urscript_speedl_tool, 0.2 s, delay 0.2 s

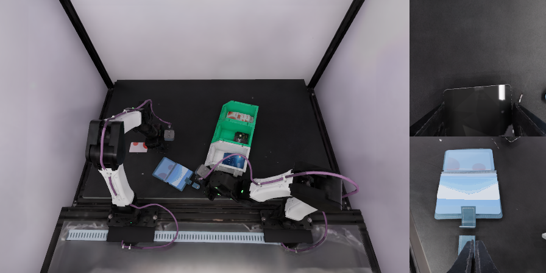R -35 893 320, -70 58 42, 51 0 86, 0. L -216 932 527, 35 93 3, -2 4 -100, 53. Camera 965, -1 86 51, 100 2 0

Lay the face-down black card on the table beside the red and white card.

speedl(in_tool([0.000, 0.000, 0.000, 0.00, 0.00, 0.00]), a=5) # right
rq_move(255) # right
speedl(in_tool([0.001, 0.003, -0.002, 0.00, 0.00, 0.00]), a=5) # left
rq_move(115) # left
